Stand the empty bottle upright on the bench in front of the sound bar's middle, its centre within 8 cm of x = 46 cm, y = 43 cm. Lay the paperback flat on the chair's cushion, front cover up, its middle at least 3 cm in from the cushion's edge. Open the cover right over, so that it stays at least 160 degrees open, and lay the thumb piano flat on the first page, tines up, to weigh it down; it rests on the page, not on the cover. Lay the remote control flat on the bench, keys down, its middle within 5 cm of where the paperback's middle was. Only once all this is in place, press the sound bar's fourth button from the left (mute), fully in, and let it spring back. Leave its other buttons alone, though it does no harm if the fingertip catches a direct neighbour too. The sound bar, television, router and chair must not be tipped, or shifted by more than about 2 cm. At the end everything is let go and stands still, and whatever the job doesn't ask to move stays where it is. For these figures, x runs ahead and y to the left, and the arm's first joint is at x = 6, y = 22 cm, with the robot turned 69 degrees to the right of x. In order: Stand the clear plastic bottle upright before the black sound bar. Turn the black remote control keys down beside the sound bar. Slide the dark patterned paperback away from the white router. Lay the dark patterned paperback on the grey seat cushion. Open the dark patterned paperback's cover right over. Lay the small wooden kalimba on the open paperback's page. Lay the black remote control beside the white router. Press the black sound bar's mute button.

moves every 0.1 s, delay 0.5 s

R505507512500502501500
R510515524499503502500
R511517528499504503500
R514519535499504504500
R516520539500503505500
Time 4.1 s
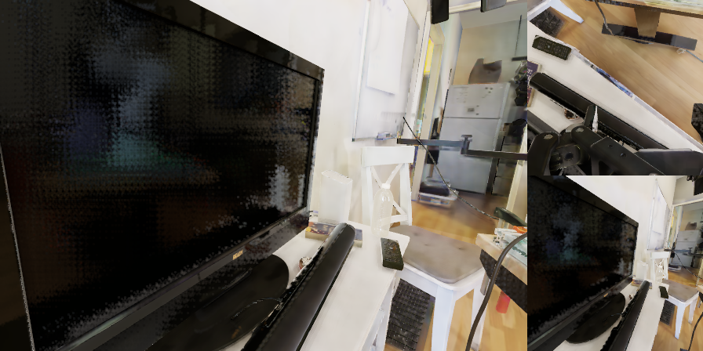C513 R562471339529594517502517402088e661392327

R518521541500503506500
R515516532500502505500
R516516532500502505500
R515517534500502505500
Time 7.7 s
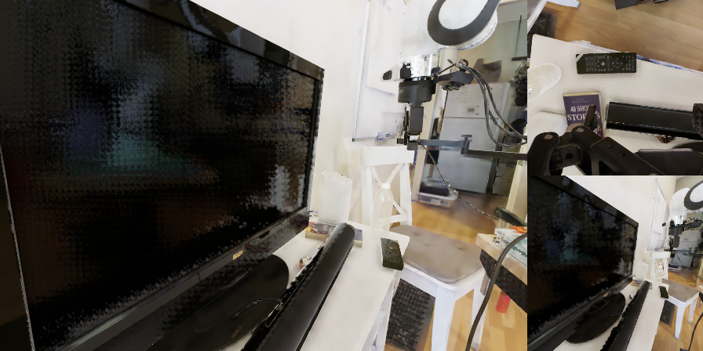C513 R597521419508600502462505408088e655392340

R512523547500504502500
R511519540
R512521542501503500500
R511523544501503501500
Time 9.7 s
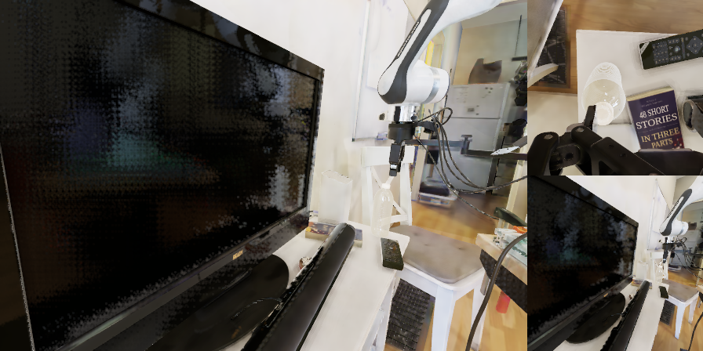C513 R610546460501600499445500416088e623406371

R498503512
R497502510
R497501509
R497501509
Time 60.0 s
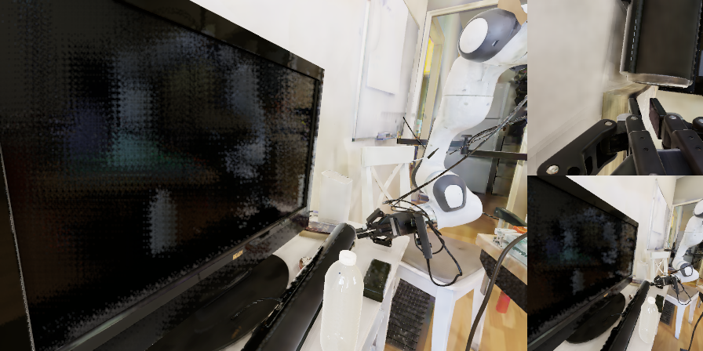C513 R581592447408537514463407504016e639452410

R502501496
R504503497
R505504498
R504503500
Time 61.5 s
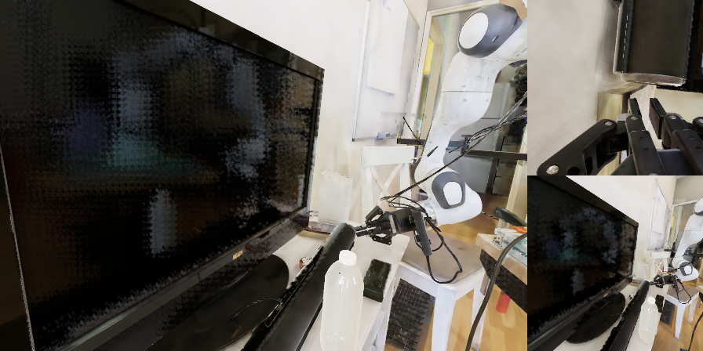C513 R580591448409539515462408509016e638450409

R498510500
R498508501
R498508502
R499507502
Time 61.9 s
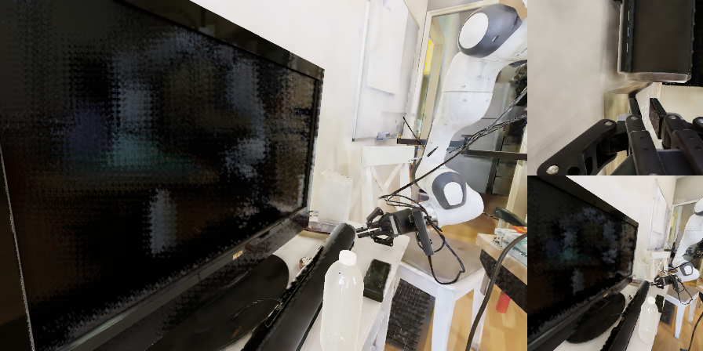C513 R581592447410540516462409514016e638450409

R499507502
R499507502
R499507503
R499505503
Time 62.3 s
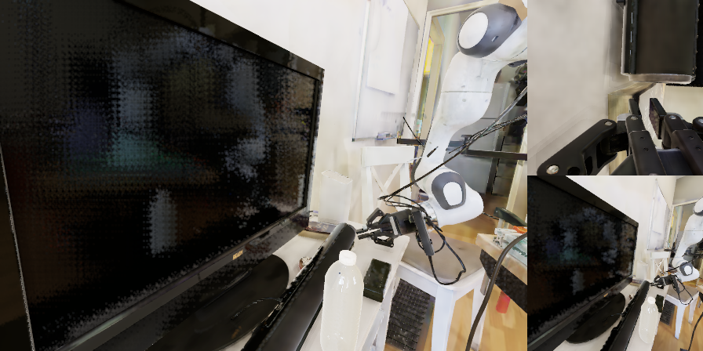C513 R581593447410541515461409515016e638450409

R499504503
R499501502
R499499502
R499498501
R499498500
R499498499
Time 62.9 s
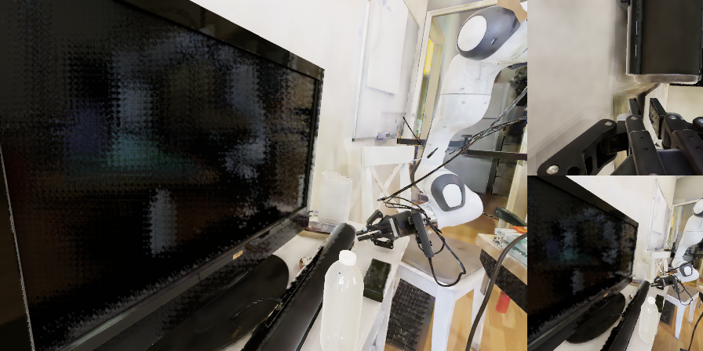C513 R581595447410541515461409516016e638451409

R499498499
R499498499
R500498499
hold
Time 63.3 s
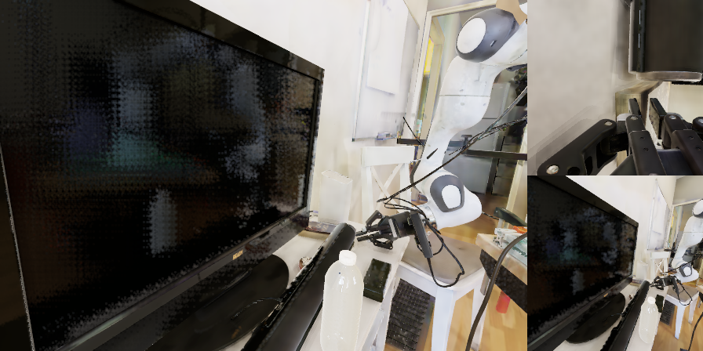C513 R581595448410541515461409516016e638452410

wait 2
R498498500
R496498501
R494497502
R494497503
R494496504
R495496504
R494495505
R494493505501500500500
R492493506
R492493506501500501500
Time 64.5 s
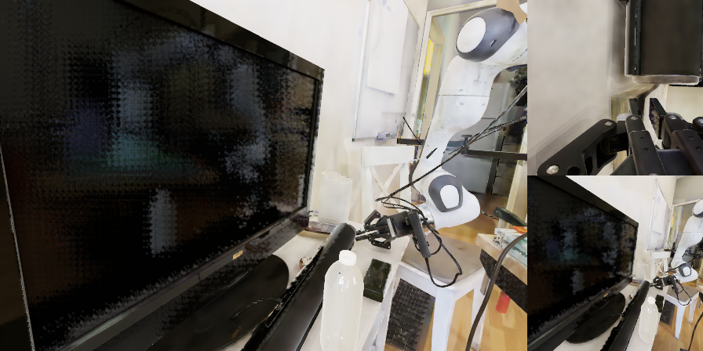C513 R579595448410540516462409516016e638452410

R491494506
R491495506501500502500
R492495505
R494496505
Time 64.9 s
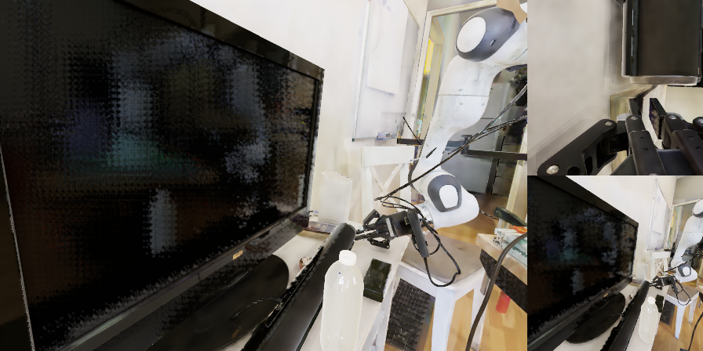C513 R578594448410540516463409516016e637452409

R496497504
R497498504
R497498503
R497498503
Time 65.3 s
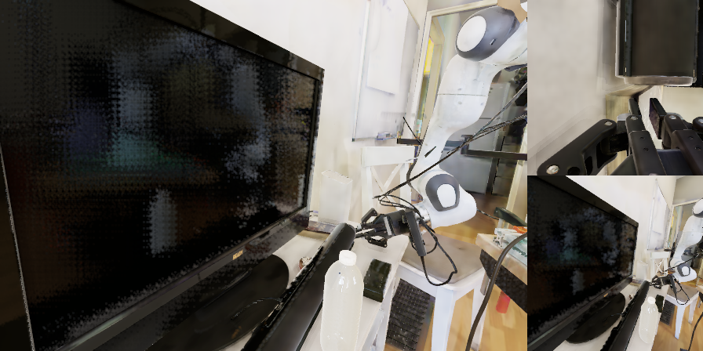C513 R577593449409539516464408516016e637452409

R497498503
R497498503
R497498502
R497498502
R498499501
R498499501
R498499501
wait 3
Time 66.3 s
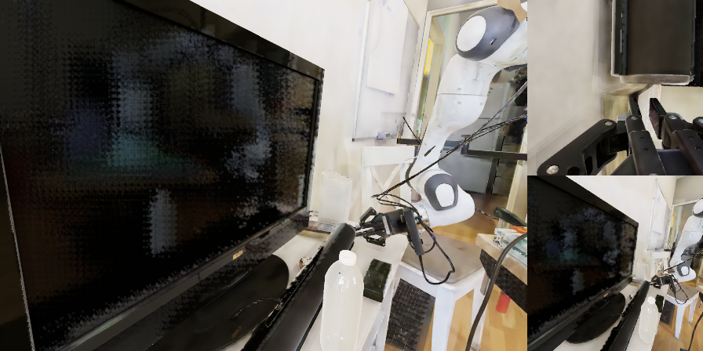C513 R576592450409538516464408515016e637452409

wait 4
R501502499
R501503499
R501504499
R502504499
R502505499500500500492
R502505499500500500492
R502504499500500500491
R502503500
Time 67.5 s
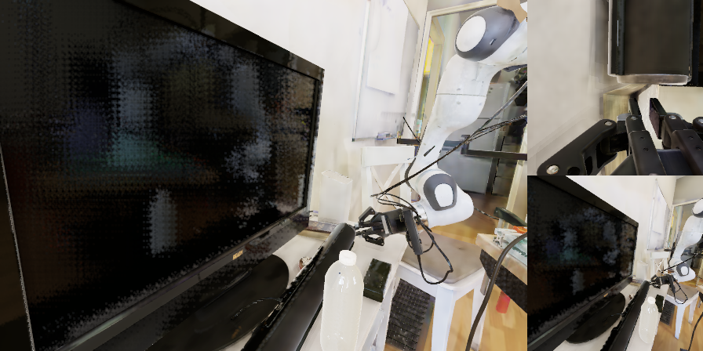C513 R575592450409537516465408515016e637452409

R502502499500500499493
R502501499500500499495
R502500499500500499495
R502500499
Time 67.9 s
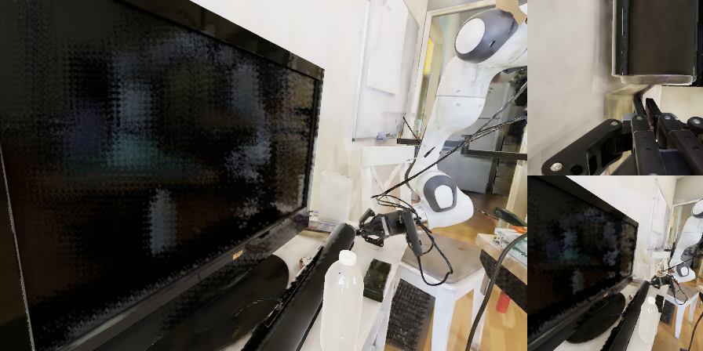C513 R575594450409537516465408516007e637453410

R502501499
R502501499
R502501499
R502501499
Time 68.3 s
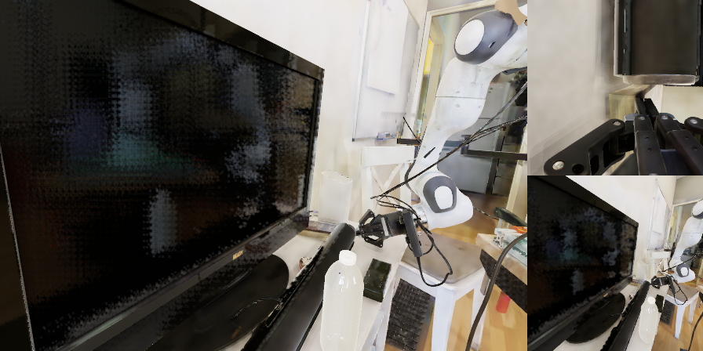C513 R575594450409537516465408515004e637454410

R502501499
R502501499
R502501499
R502501499
R502501499
R502501499
R502500499
R502500499
R502501499
R502500499
R502500499
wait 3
R506500497500499500496
R511500496500498500496
R515500495500497500496
R518499494500496500496
R519498494500496501496
R520498493500496502496
R521498492499497503496
R521498492499497503496
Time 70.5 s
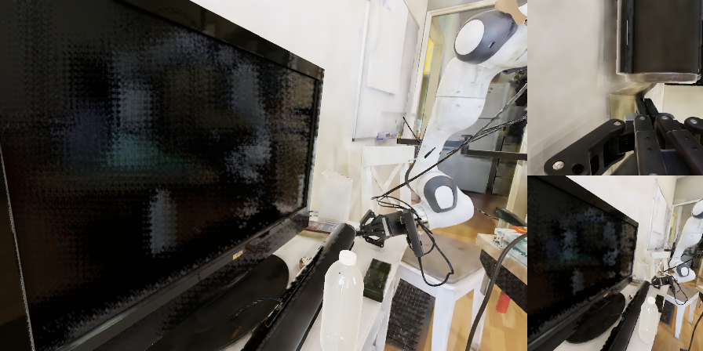C513 R577594450409539516464408515004e637453410

R521497491499497504496
R518497491499497504496
R515497491499497504496
R510497492499498504496
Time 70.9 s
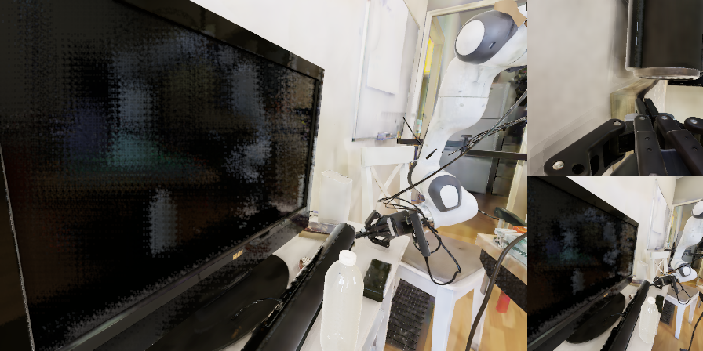C513 R582595449409540512461409513004e638453410

R507496492499498504496
R507496492499498504496
R508496491499497504496
R510496491499497505496
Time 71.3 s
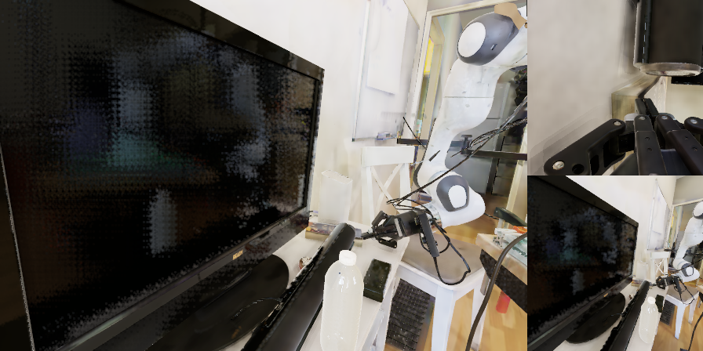C513 R588595448409541511460409512004e640453410

R507496492498498505496
R504496493498498505496
R501496493498499505496
R499496494498499505496
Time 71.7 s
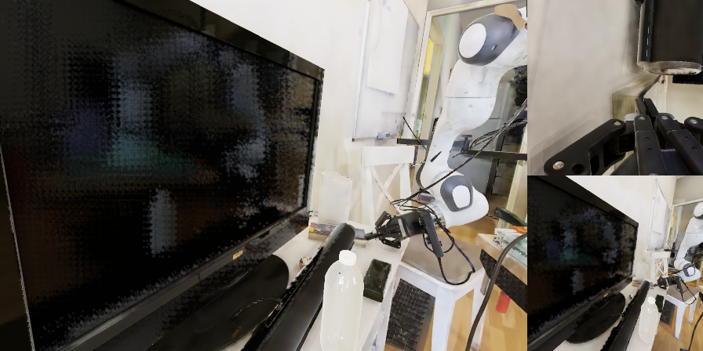C513 R590595447409541509460409511004e641453410

R499496494498499505496
R499496494498499505496
R498496495499499505496
R498497497500499504496
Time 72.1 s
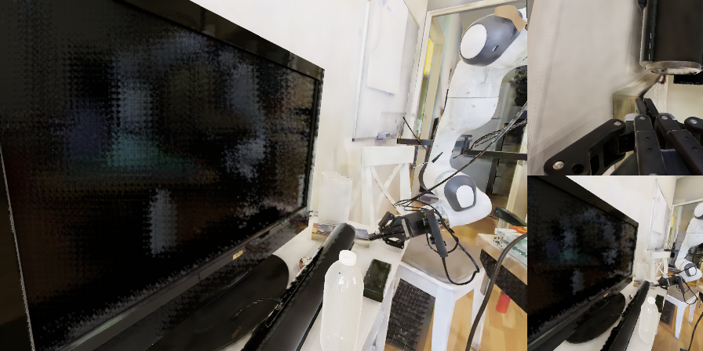C513 R592595447409541509460409511004e641453410

R497499499
R497500500
R497501501
R497501502
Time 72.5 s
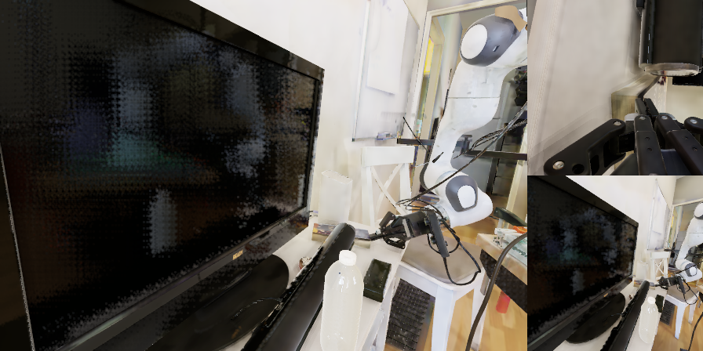C513 R592594446409540508461409512004e642453410

R497501502
R497501503
R498501502
R498501502
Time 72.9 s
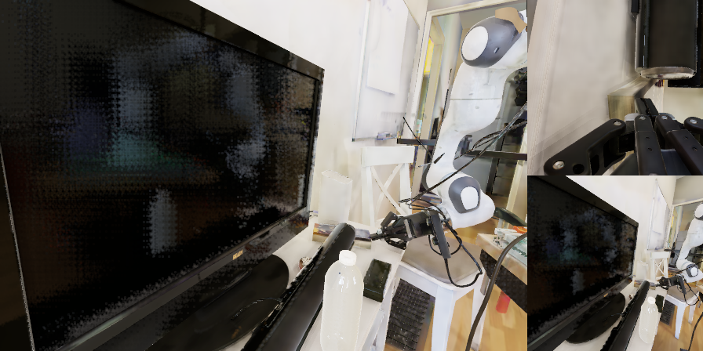C513 R592594445408538507463408513003e643453411

R499501502
hold
hold
hold
hold
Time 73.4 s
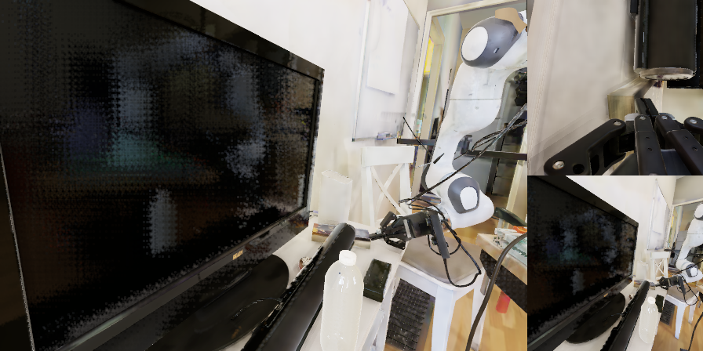C513 R591594445407537507464408512003e643454411

R501499500
R501498500
R500497501500501499514
R499496501
R499495501
R500496500499501499495
R500498500499501498495
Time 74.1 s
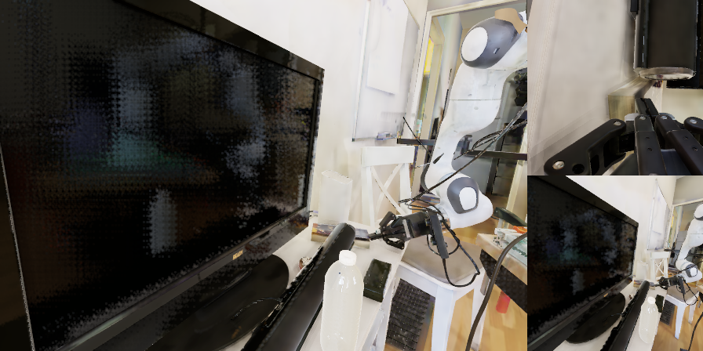C513 R591594446407537507464407511003e643454411

R500498500
R499498500
R499498501
R497499502
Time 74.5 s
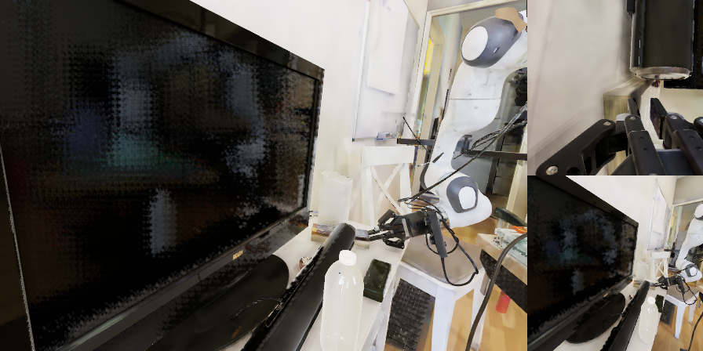C513 R590593446407536507465407511012e643454411

R496499503
R495499503
R494500503
R496501503499501498500
